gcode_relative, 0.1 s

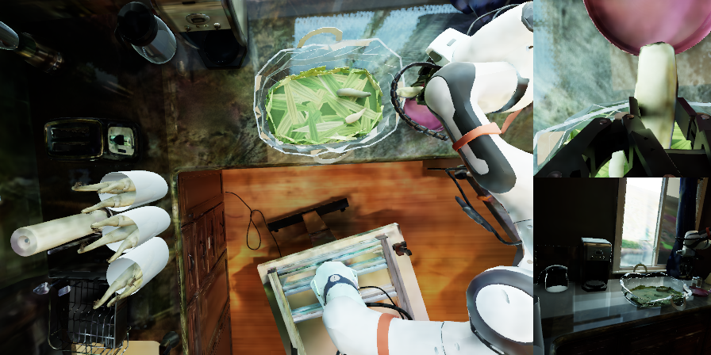R 574 -420 320, -3 2 -100, -94 33 3, 37. Camera 490 51 1066, -4 9 -100, -31 -95 -7

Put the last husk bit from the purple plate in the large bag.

G91 G1 X1.6 Y7.1 Z0.0 A0.0 B0.0 C0.0 S0.3
